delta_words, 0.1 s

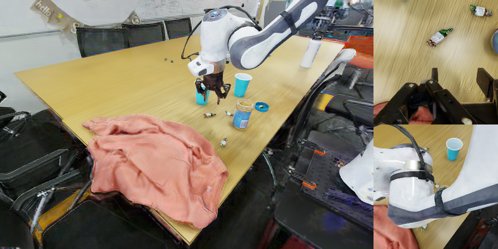R 129 402 712, 13 95 27, 93 -2 -37, 55. Camera 533, 3 60 80, 100 -5 0

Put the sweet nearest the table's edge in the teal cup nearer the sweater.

R right 10 up 3 near 45 tipaway 7 cw 1 tipright 3 close 1
